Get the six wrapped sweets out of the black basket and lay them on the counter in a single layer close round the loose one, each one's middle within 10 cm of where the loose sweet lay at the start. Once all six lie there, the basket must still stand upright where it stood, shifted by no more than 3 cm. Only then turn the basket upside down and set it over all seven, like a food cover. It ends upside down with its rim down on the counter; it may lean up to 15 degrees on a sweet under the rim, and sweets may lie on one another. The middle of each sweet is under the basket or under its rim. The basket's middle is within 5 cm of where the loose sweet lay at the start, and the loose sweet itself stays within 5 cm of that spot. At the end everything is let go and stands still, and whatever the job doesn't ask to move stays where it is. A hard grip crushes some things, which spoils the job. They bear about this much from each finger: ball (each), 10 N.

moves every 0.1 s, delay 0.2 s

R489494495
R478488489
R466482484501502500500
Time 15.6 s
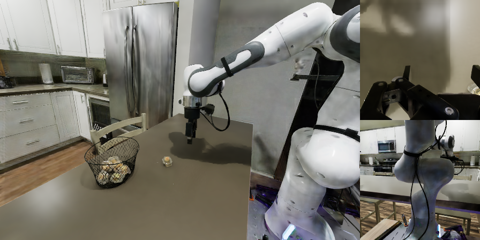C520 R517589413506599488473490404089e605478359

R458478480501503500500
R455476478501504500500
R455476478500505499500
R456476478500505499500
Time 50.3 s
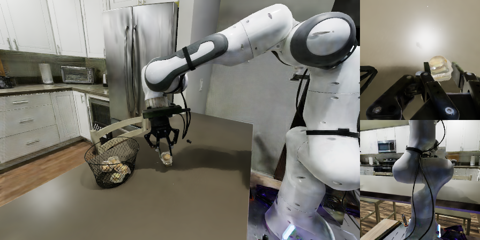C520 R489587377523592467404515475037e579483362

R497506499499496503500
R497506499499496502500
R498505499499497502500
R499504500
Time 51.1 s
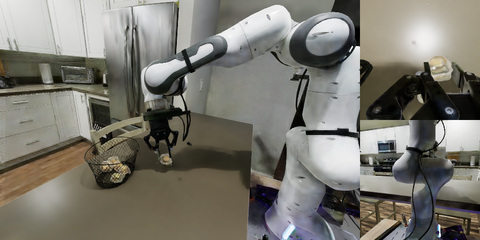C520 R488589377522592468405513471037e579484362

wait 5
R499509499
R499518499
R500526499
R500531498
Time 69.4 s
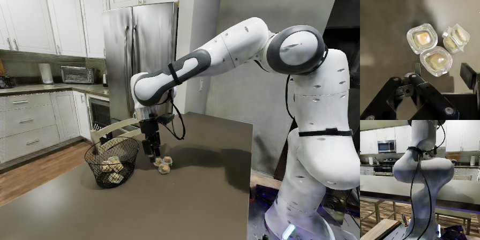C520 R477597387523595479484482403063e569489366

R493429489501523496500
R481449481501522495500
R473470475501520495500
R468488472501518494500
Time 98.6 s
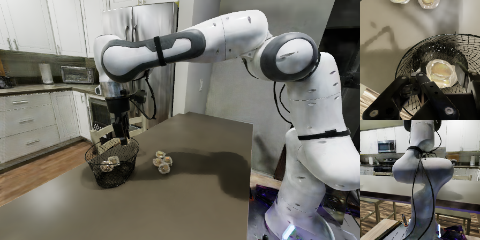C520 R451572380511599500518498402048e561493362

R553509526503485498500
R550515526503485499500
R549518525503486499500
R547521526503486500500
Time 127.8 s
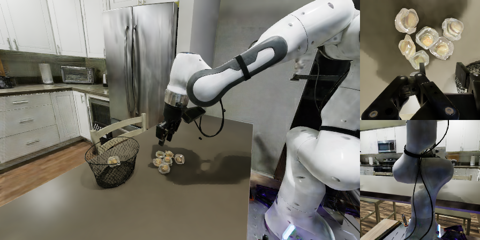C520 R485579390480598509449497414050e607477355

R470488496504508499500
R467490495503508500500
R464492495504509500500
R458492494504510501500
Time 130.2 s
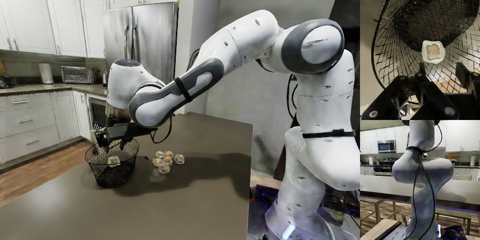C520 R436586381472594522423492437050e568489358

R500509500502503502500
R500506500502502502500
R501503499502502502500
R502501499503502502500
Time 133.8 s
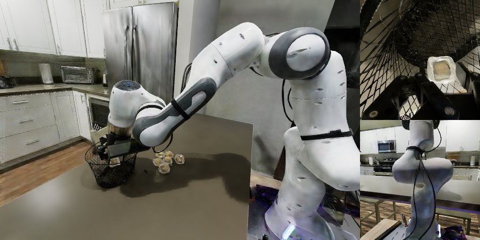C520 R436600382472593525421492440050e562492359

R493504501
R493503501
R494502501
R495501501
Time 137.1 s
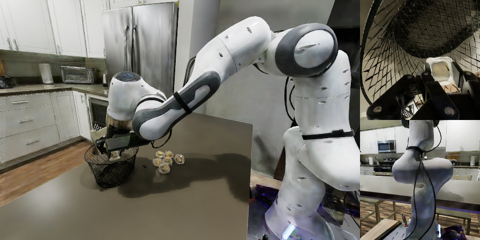C520 R436590382470592527420491440036e567490358

R548457493498494498500
R552474494498494497500
R541488495498495497500
R542495496497495497500
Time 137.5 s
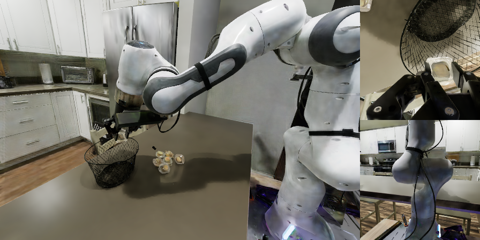C520 R446571381469591527421491439036e581482356

R544499498497495498500
R549500499498494498500
R541499499498495499500
R541501498498495501500
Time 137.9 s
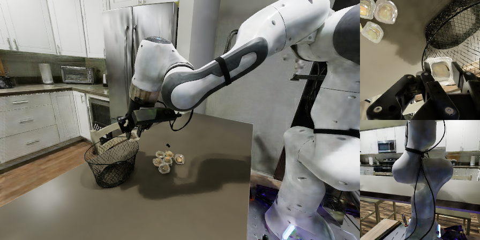C520 R458570380471592526422493437036e592479355

R542504498498494501500
R545509499498494501500
R537507499498495501500
R536509500498495502500
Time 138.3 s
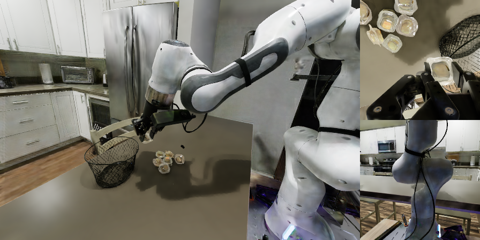C520 R470571380471592525424494436036e603478354

R536512500498495502500
R539517501498494502500
R532513501499495502500
R533514501499495502500
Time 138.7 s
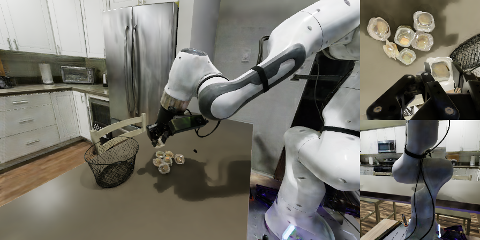C520 R480575380471593524425494434036e611477354

R531512502500495502500
R529512503500495502500
R526510504500495502500
R520506505501495502500
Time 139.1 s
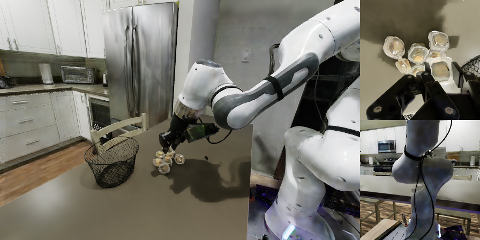C520 R491582380470593522426493433036e619478353

R514504505501496502500
R509503506501496502500
R505503507502496501500
R503502508502497501500
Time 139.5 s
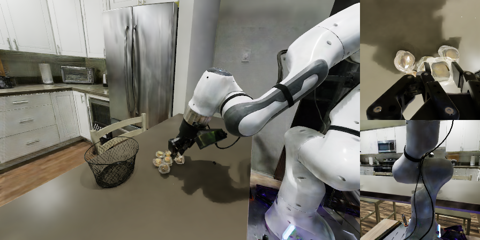C520 R499587379470593521428492431036e625479352

R501502508502497501500
R501501508502497502500
R501501508502497502500
R500500508502497502500
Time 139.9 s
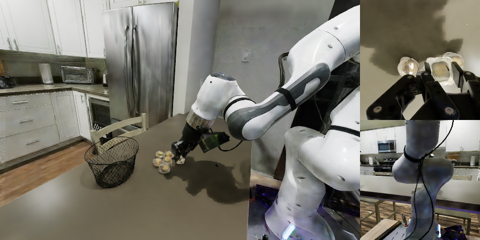C520 R501590379470593520428492431036e626479352

R499497508502497501500
R497494508502497501500
R495493508502497502500
R495492509502497502500
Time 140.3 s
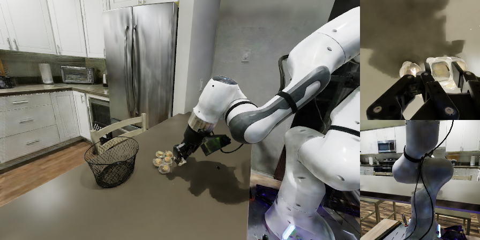C520 R503592379470593520429492430036e626479352

R495492509502498502500
R496494508
R497495505
R497497501
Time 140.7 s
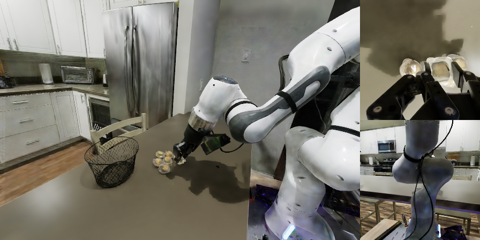C520 R502591380468593520430491429036e626479352

R498499499
R498499498
hold
hold
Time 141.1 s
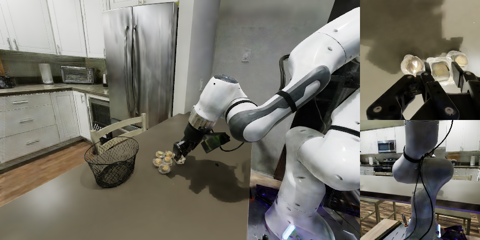C520 R502590381467592521431492429036e627479351

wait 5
R500511500
R500521500
R499529500
R499534499
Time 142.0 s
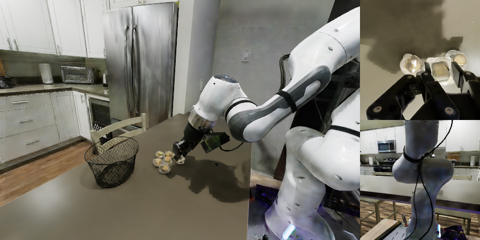C520 R502590381467592521431492428036e626479351

R500530499
R500525499
R500516499
R500510499
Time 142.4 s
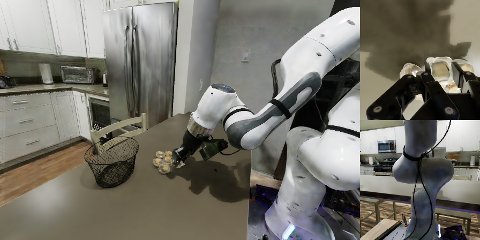C520 R502598381468592521431492428036e620478351

R500506498
R500504498
R500503498500500501515
R500503499500500501515
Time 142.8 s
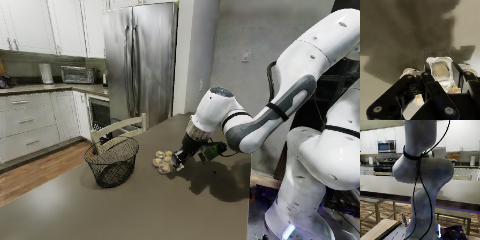C520 R501600381468593521431492428036e617478351

R501503499500500500513
R502503499
R501502500
hold
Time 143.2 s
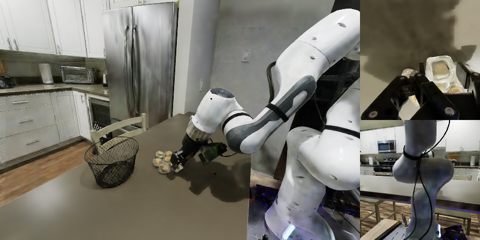C520 R501601381468592521431492428051e617478351

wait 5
R500493501
R501486501
R501478501502492498500
R501471500504484496500
R501468498505477494500
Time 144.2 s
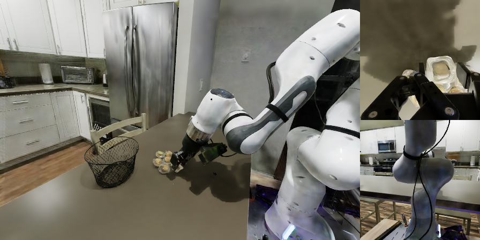C520 R501600381468592521431492428052e617478352

R500468495506473494500
R499471492506472493500
R498474490505471493500
R495478489505471492500
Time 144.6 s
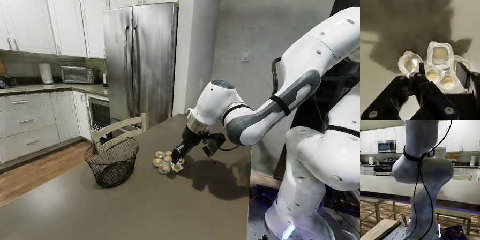C520 R500594383467592521443499418052e622478353

R493480488505470492500
R490482488505470492485
R488484487505470492485
R486486486505470493487
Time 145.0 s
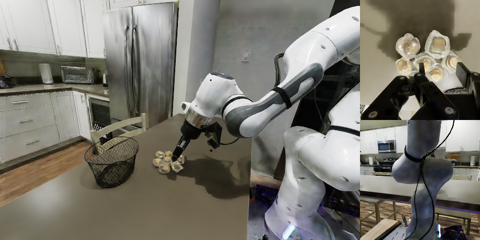C520 R499588382466592520467508406052e625479355

R484488485505470493500
R482490485505470492500
R480492486505470492500
R479492486505470492500
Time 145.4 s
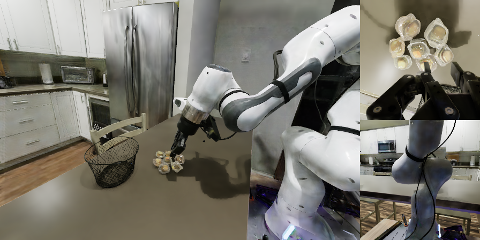C520 R494583379465592517499518402036e625479358

R478492486505470492500
R478492486506470493500
R478492485506470493500
R478492485506470493500
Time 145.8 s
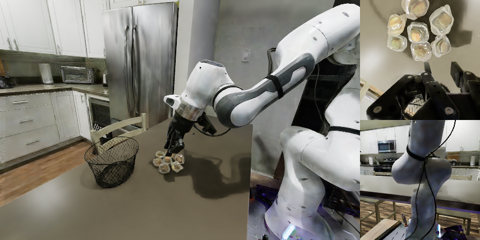C520 R489581376466593515527525407036e621478361

R478492485505470493500
R478492485505470493500
R478492486505470493500
R478492485506470494500
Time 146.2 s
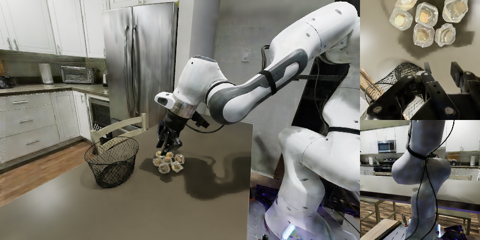C520 R483579374466593512552530420036e616478362

R478492485506470494500
R478491484506470494500
R478491484505470494500
R478491484505471495500
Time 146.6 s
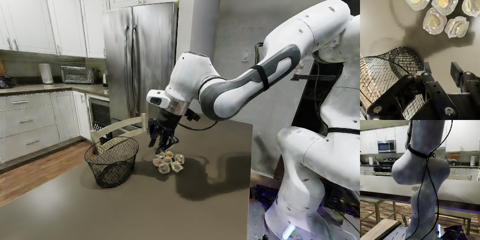C520 R478577372466593511571533438036e612478362

R479492485504473495500
R482493486503477496500
R485494487502481496500
R487494488502484496500
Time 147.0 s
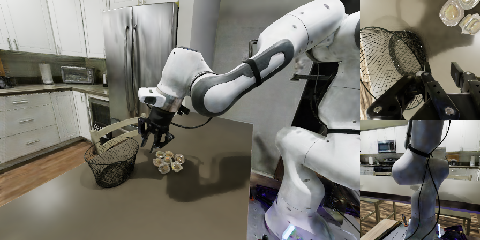C520 R471574369466594508587535464036e606478362

R489494488501485496500
R489494488501486497500
R489495487500487497500
R491496488500489497500
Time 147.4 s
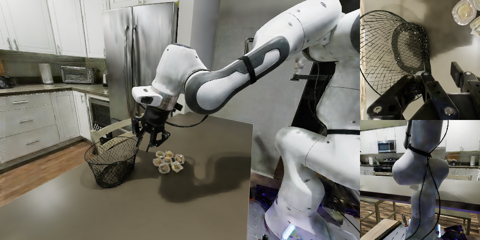C520 R468573368466594508591535476036e603478361

R494497489499492497500
R496497490498494497500
R498497490498495497500
R499497491498496497500
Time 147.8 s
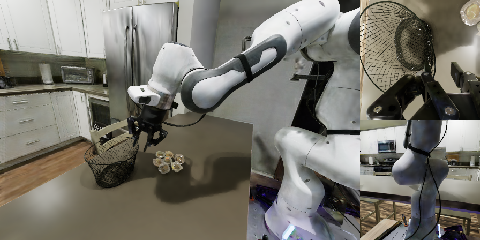C520 R466573367466594507593535485036e601478360

R499497490498497498500
R499498492498497498500
R499499495
R500500498
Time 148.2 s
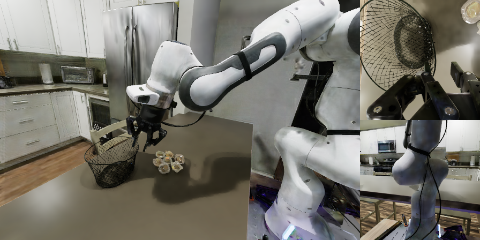C520 R466572366467594505594533488036e601478360

hold
hold
hold
hold
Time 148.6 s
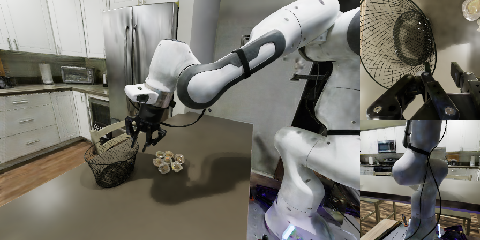C520 R465572365469595504594532489036e600478360

R497508501
R493515501
R492518502
R490519502
R489517501
R489514501
R490512501
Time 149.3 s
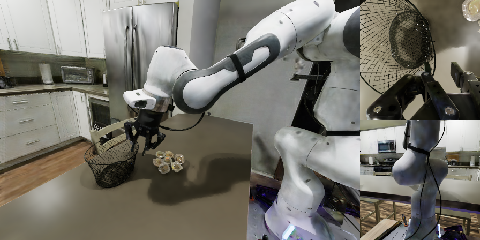C520 R465577365470595504595530489036e597478359

R491510501
R493506501
R493506501
R493506501
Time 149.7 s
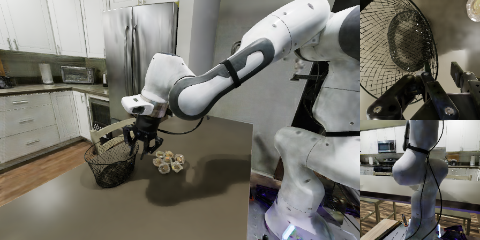C520 R463581365471595504595530489036e594479357

R493506501
R494504501
R494502500
R495501500
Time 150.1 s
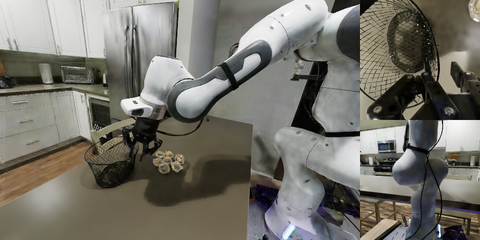C520 R463582366470595504595530489036e593479357

R495500500
R496500500
R497500500
hold
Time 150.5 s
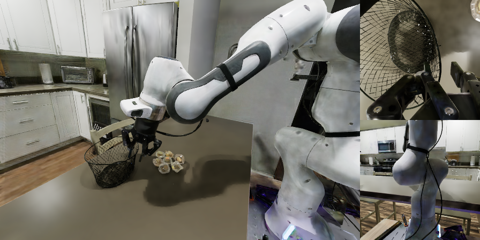C520 R462583366470595504595531489036e592479357

hold
hold
R502501500
R502501500
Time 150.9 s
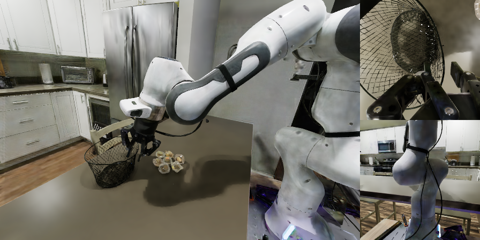C520 R461583366468595504594532489036e591479356

R502501500
hold
hold
hold
R501499500500500500464
